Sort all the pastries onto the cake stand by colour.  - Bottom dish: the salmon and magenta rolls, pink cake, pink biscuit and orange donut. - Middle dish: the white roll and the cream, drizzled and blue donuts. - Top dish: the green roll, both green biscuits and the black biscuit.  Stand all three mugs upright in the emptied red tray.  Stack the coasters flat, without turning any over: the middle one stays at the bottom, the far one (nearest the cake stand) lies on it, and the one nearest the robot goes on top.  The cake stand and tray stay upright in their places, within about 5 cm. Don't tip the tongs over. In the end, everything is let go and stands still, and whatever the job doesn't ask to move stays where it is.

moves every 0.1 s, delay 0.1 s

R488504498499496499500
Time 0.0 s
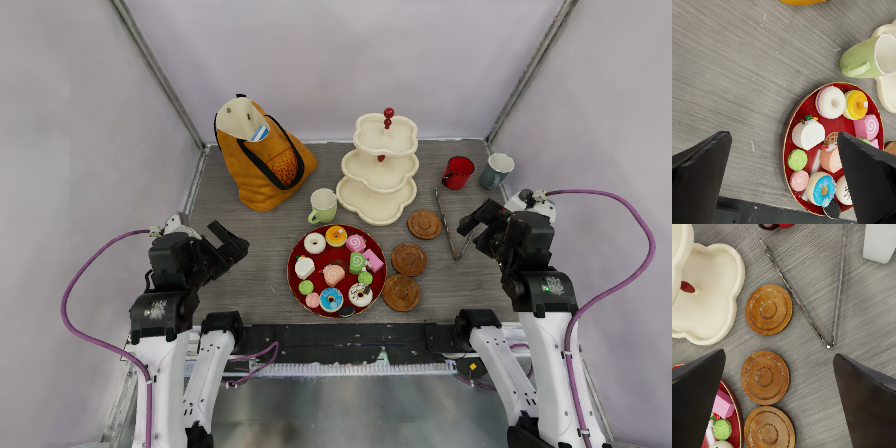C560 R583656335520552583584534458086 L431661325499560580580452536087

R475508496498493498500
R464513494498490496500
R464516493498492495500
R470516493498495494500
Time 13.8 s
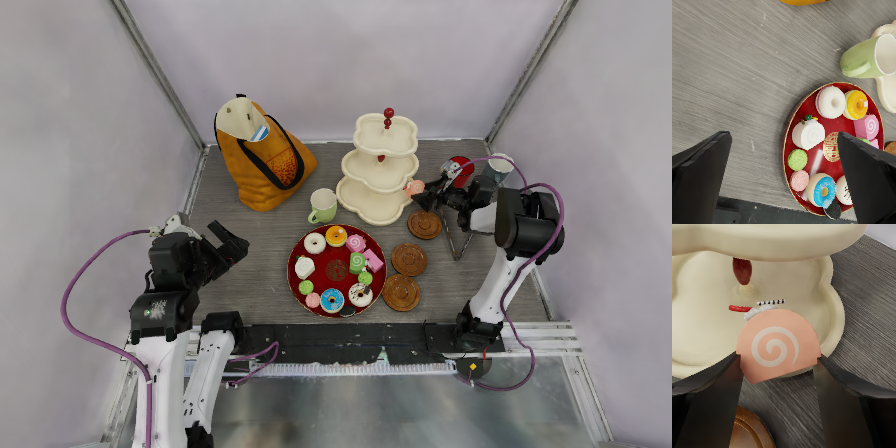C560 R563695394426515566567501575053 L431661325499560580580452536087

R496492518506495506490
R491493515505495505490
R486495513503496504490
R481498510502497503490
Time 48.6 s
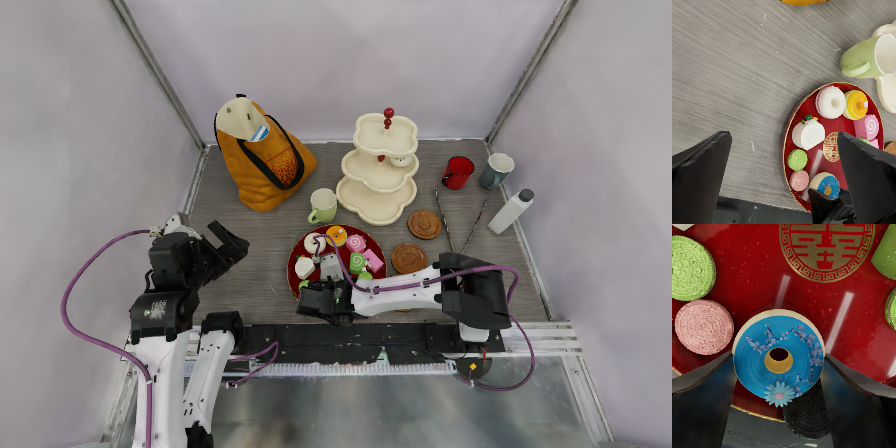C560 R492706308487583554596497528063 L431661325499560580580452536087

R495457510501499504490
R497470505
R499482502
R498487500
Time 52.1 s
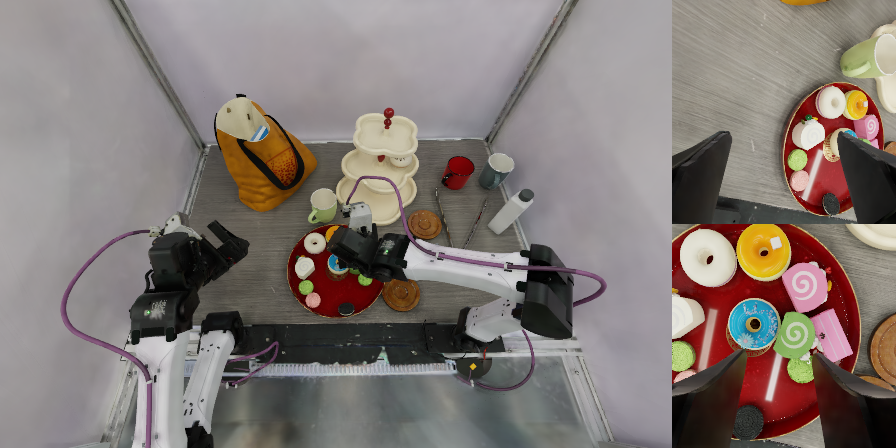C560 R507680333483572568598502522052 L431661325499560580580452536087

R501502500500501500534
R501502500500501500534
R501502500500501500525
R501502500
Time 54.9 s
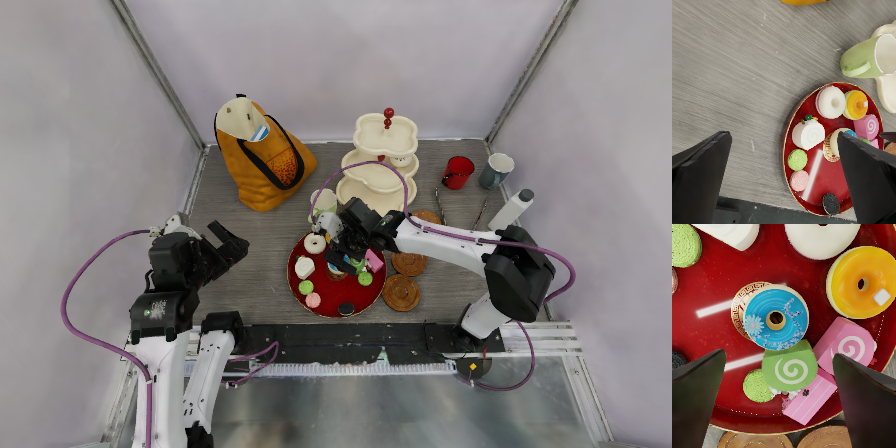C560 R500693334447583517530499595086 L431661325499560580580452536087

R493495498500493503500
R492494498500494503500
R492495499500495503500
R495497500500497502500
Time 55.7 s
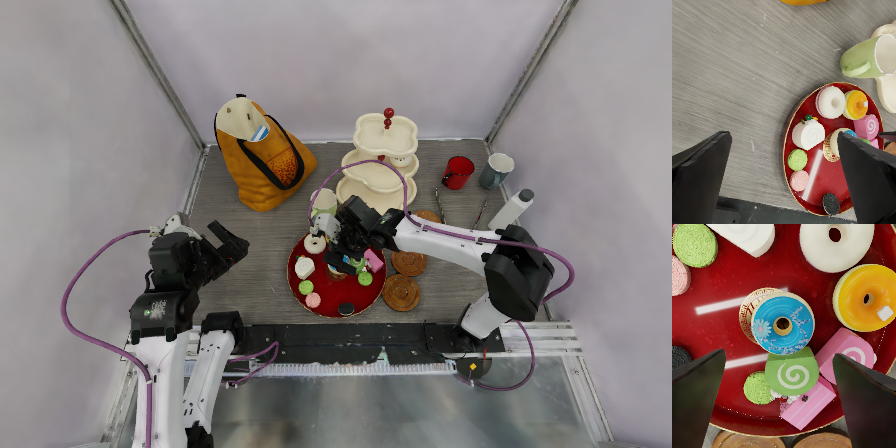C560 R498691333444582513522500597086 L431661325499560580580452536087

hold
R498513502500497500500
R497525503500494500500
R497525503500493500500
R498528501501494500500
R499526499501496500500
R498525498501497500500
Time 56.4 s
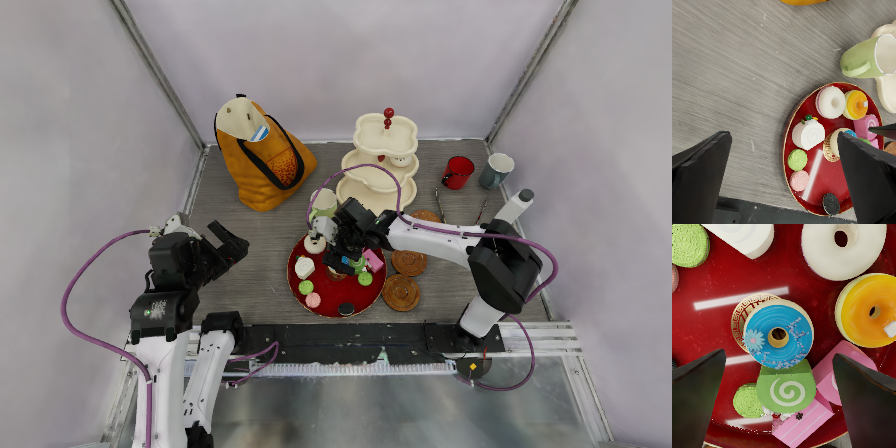C560 R497697334444582510518500598086 L431661325499560580580452536087

R498525498
R499519497
R500516497
R501515496
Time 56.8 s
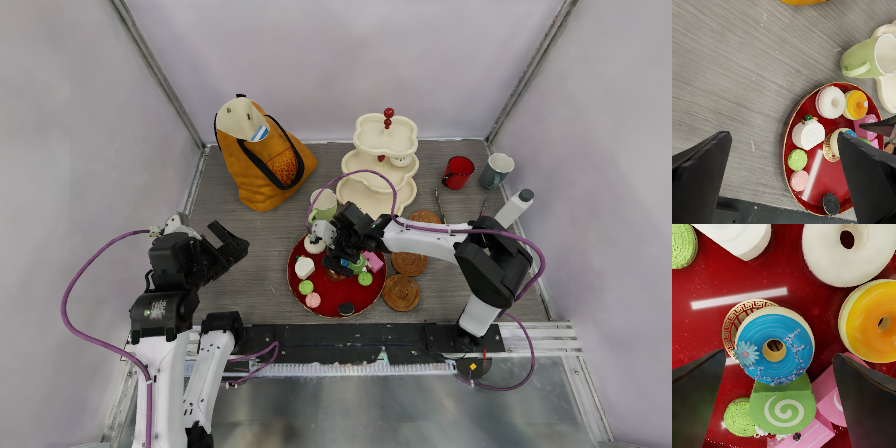C560 R496702335444582510516499599086 L431661325499560580580452536087

R502516496
R503518495
R503518495
R502516495
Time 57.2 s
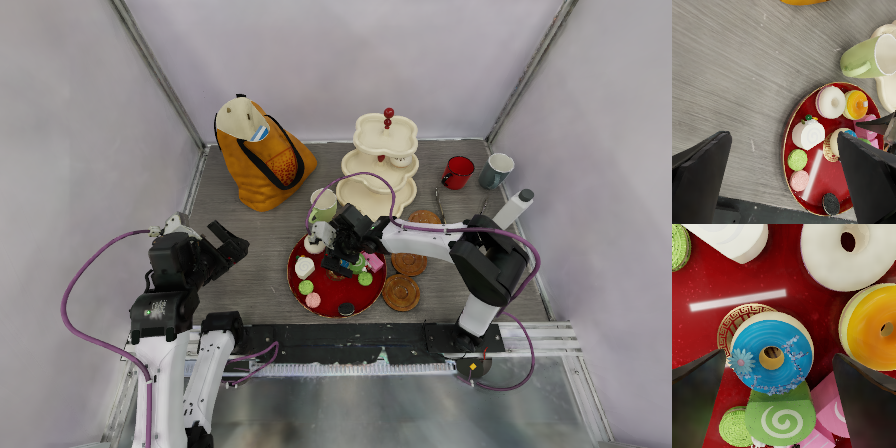C560 R495705336443582510516499599086 L431661325499560580580452536087

R503513495
R503510494
R504509494
R504508494
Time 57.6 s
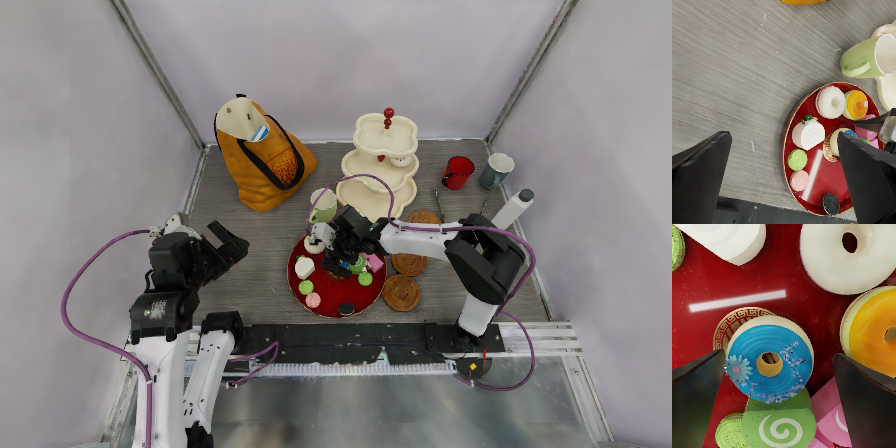C560 R495706336443582510517499599086 L431661325499560580580452536087

R505509493
R505509493
R504508494
R502504496
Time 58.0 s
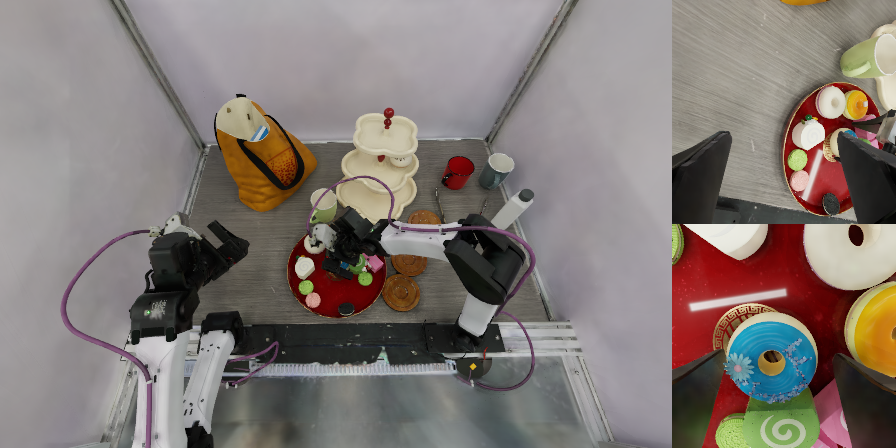C560 R496708335444582510516499599086 L431661325499560580580452536087

R500501498
hold
hold
hold
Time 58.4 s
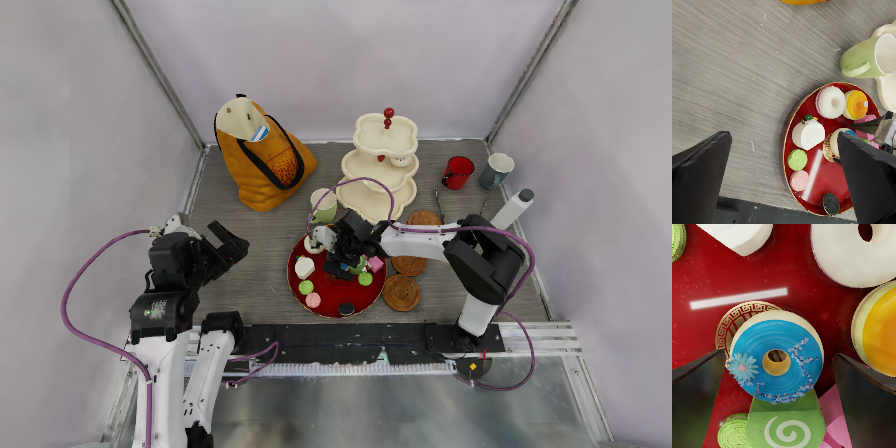C560 R496709334444582509516499599086 L431661325499560580580452536087

hold
R500500500500499500467
R500500500500499500467
R500500500500499500475
R500500500500500500491
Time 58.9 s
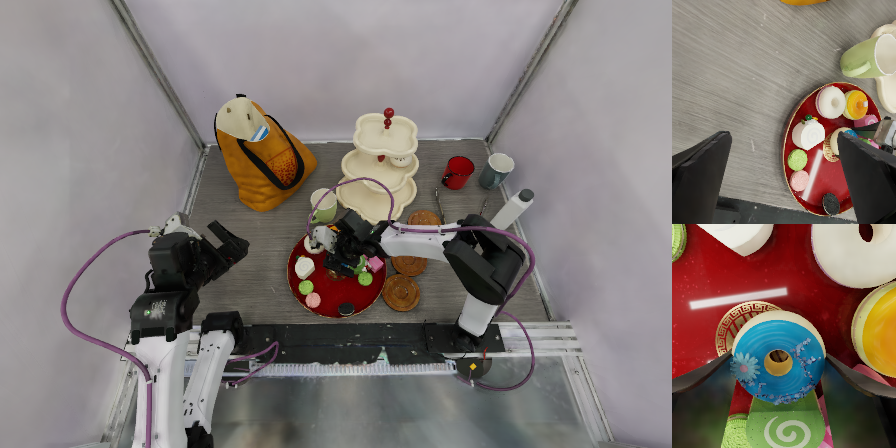C560 R496709334444582509516499599063 L431661325499560580580452536087

R500500500500500500491
R500500500500500500491
R498494500
R497488500
R493478500
R489467500
R485457501
R484450503
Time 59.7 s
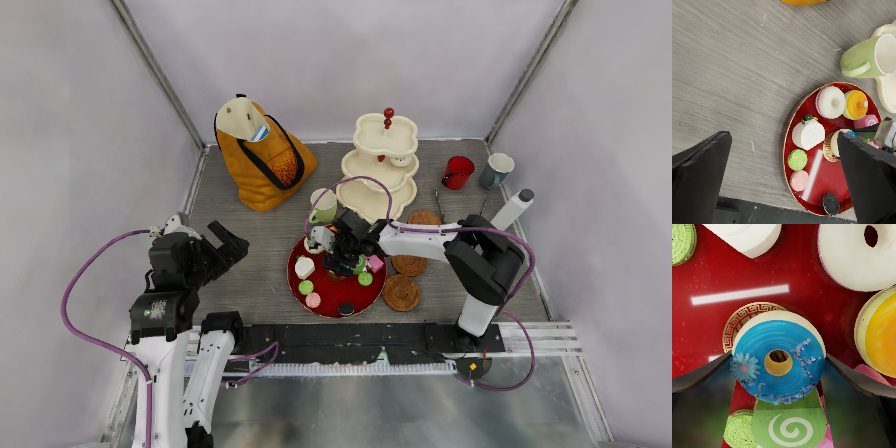C560 R495706333445583508514500599063 L431661325499560580580452536087

R490460503
R496469503500503501490
R501479502500503501490
R501481502501503501490
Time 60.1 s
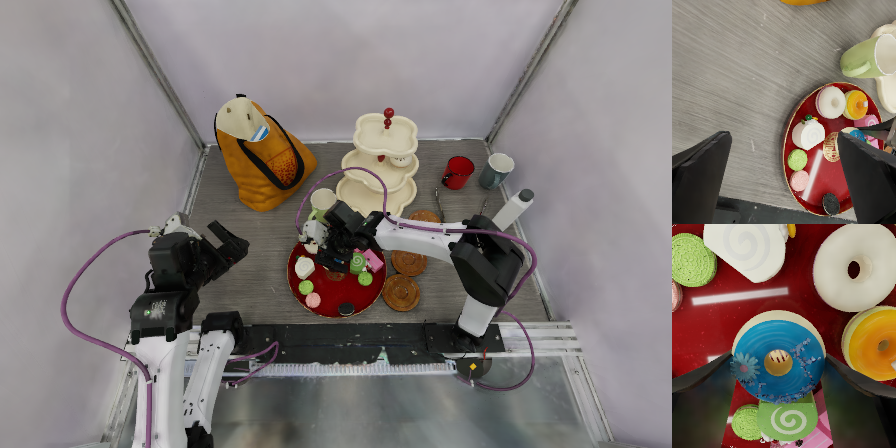C560 R491700333445583507512500599063 L431661325499560580580452536087

R498480504502503503490
R497480505502503503490
R496480505502503503490
R496485505502502503490
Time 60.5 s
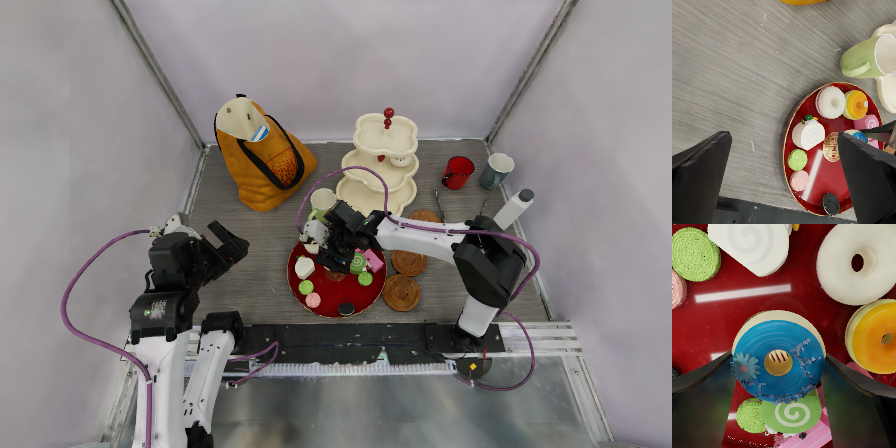C560 R492698333445583507513501599063 L431661325499560580580452536087

R499493503
R502501501
R502504501
R502504500
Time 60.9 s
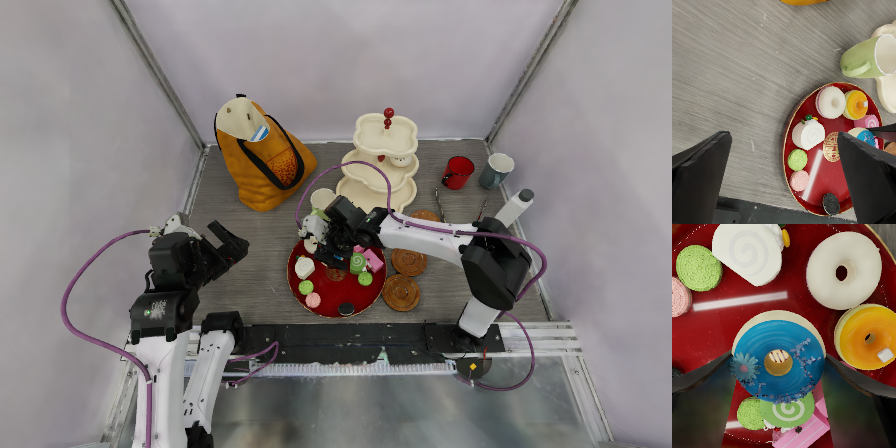C560 R491694334443582509515500599063 L431661325499560580580452536087

R501504500
R501504499
R501504499
R501504499
R501504499
R501504499
R501504499
R509498506500507502490
R517491513501514504490
R525484519502521507490
R528473526504525511490
R526467529506527514490
R525467530507527514490
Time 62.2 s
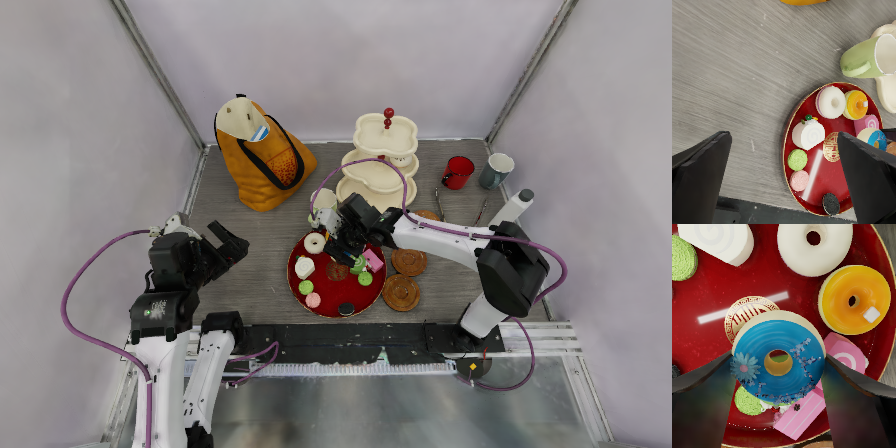C560 R499692338443580519532500595063 L431661325499560580580452536087

R525471529507527513490
R526473529507527512490
R527473530507528511490
R528472531508528511490
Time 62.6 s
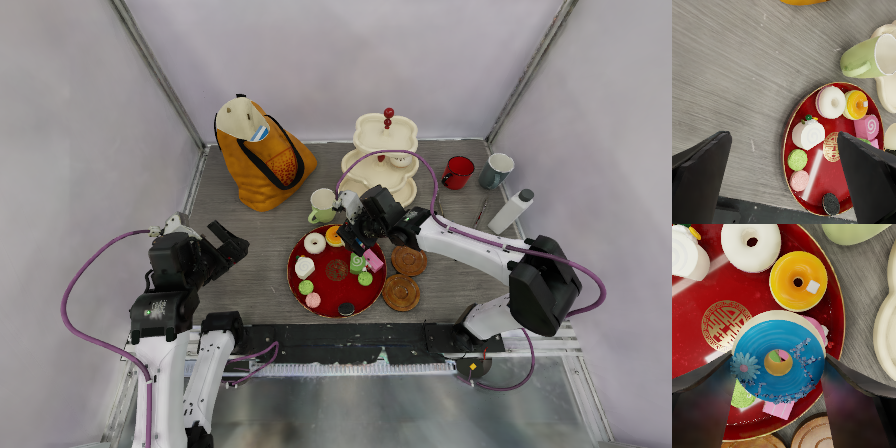C560 R507684345442572538554500584063 L431661325499560580580452536087

R528472531509529511490
R529472530510529510490
R530473530510529510490
R531472531511529509490
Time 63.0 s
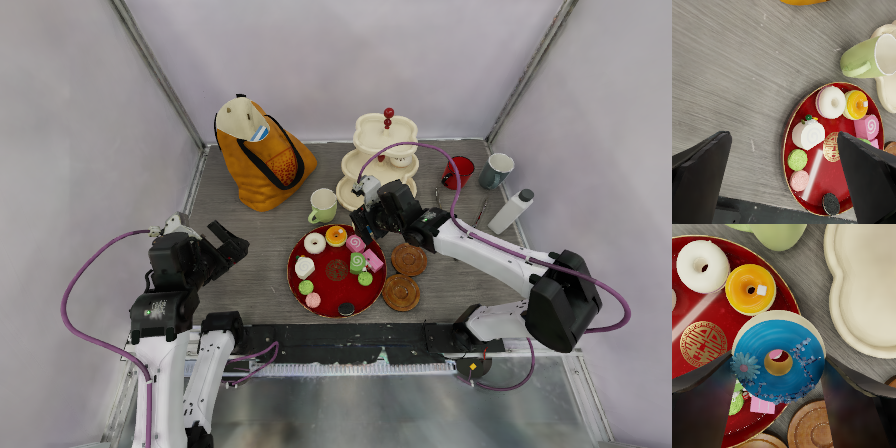C560 R516677353449565557574500567063 L431661325499560580580452536087

R533472532512530509490
R534472532512530508490
R534471532513530507490
R535471533514530506490
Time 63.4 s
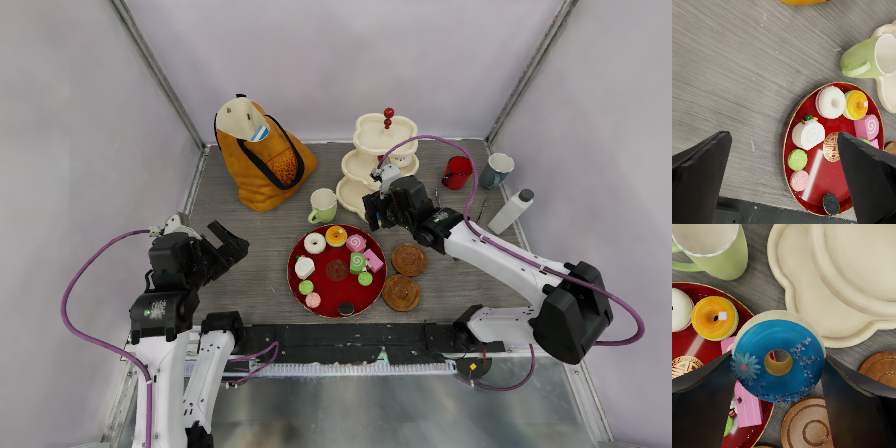C560 R524671360463557573589499546063 L431661325499560580580452536087

R534471536514530505490
R534470540515529505490
R526475542513524505490
R516479544511518504490
